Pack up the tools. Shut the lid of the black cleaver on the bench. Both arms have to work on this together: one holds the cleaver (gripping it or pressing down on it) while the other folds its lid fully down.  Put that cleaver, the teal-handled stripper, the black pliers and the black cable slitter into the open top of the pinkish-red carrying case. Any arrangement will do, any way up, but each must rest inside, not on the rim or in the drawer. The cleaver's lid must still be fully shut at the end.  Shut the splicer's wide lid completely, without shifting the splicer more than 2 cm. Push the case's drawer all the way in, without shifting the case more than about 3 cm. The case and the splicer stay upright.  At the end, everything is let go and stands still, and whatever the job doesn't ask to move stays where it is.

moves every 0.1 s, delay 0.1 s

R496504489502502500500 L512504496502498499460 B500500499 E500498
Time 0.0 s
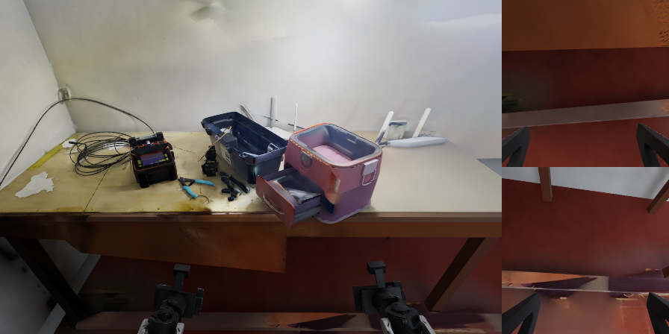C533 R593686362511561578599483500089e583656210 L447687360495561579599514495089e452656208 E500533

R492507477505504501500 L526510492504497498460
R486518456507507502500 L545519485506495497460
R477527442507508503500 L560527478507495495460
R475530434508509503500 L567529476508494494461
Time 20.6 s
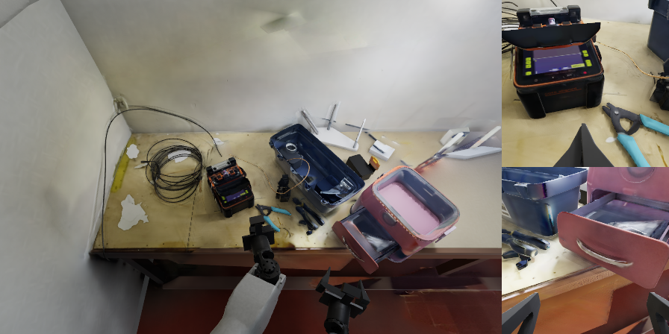C554 R568707297540526588591499459090e567639156 L496705342478535591597500523000e460654201 E500554

B507508500
B504504500
hold
hold
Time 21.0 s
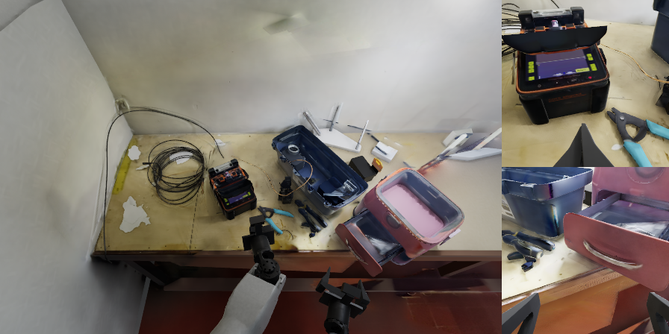C554 R572704296541526588591499458090e568637156 L501702342479535592598500522000e462651202 E500554

hold
R503501513 L494499510
R506503526500501500500 L488500520
R508504542 L483498529
R510504551501502500500 L481497533501499501500e504499523
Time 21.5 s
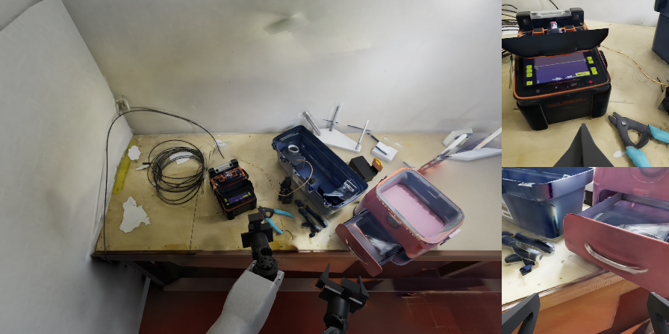C554 R573705301541526587591499457090e568639160 L499703346480534592598499522000e462651204 E500554

R512503547 L482498533e504499524
R513502541501502500500 L483501531
R518501530 L486500530
R522502522e515506520 L486498530
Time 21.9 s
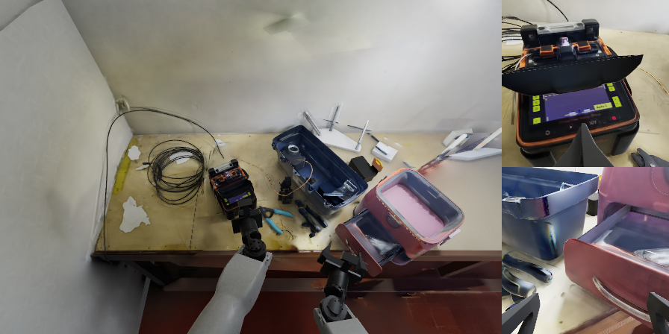C554 R578706319543524587590500455090e568645174 L491703359479533592597501522000e463651213 E500554

R525501517e519503515 L487491523
R530501515 L490485517
R534501514 L494480511
R534498516 L495476510
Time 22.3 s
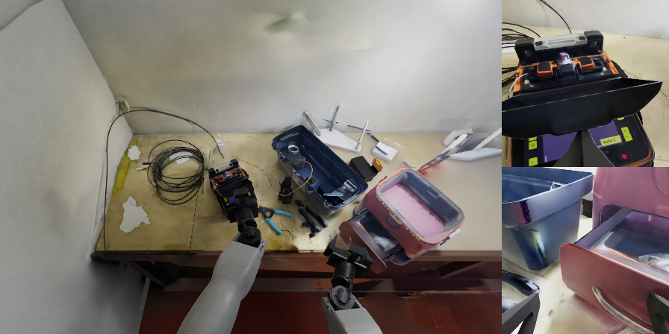C554 R585708324542525587590500456089e572647179 L488701366479534591597501522000e462651219 E500554

R533498516 L492476512499500499500
R533498516 L490477515497499499500
R533498515 L489480520494499498500
R532498515 L489482522492499498500
